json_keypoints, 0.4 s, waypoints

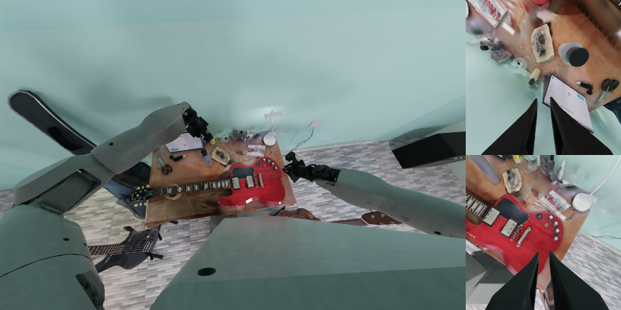R 358 -239 239, 41 32 -85, 61 -80 -1, 18. L 568 214 278, 12 -10 -99, -65 74 -16, 21. Base. Head 0 66. Camera 161 64 919, 39 -3 -92, -4 -100 1
{"right": {"points": [308.3, -277.6, 341.2, 346.1, -223.9, 238.9, 369.3, -254.3, 238.7]}, "left": {"points": [553.9, 225.9, 396.3, 555.1, 228.7, 274.6, 581.8, 198.5, 281.0]}, "base": [0.0, 0.0, 0.000], "head": [0.000, 1.145]}

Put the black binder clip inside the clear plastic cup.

{"right": {"points": [308.3, -277.5, 341.3, 346.1, -224.0, 239.0, 369.2, -254.2, 238.8]}, "left": {"points": [540.2, 243.0, 399.3, 536.7, 242.5, 277.7, 564.9, 214.7, 283.6]}, "base": [0.0, 0.0, 0.003]}
